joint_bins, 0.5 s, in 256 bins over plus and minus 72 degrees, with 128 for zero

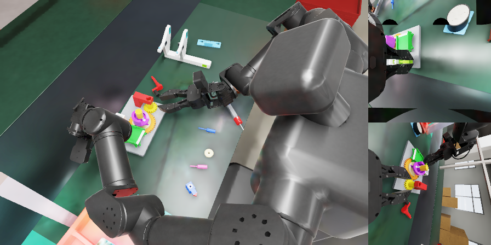R joints -32 -65 85 -110 -54 -20 -31, 464 -168 55, 85 38 -37, 41 -91 0, 41. L joints -56 13 -56 -68 161 -49 73, 565 41 35, 5 -37 -93, 99 14 0, 12. Camera 101 321 886, 25 -46 -85, -88 -47 0

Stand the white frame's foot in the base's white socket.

128 128 128 128 128 128 128 100 131 137 130 119 128 129 131 0
